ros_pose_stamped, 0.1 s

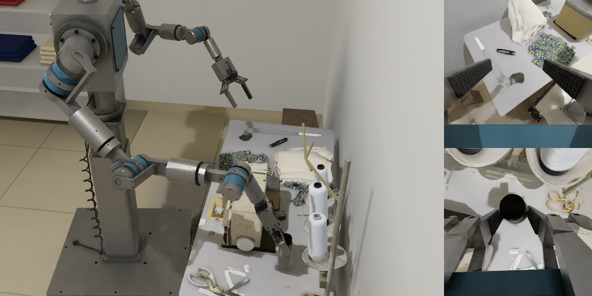R 654 -520 106, 42 6 -90, 13 -99 -1, 44. L 537 281 170, 50 -45 -74, -68 -74 -1, 93. Base. Camera 465 -1747 1335, -1 82 -57, 100 1 0
right_pose: {position: {x: 0.6541, y: -0.5204, z: 0.1058}, orientation: {x: -0.974, y: -0.063, z: -0.218, w: 0.017}}
right_gripper: {position: 0.0445}
left_pose: {position: {x: 0.5365, y: 0.2809, z: 0.1699}, orientation: {x: 0.869, y: -0.340, z: 0.337, w: 0.127}}
left_gripper: {position: 0.0932}
base: {forward: 0.0000, left: 0.0000, turn_left: 0.000}

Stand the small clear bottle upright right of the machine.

right_pose: {position: {x: 0.6295, y: -0.5577, z: 0.1037}, orientation: {x: -0.974, y: -0.061, z: -0.217, w: 0.015}}
right_gripper: {position: 0.0298}
base: {forward: 0.0000, left: 0.0000, turn_left: 0.001}
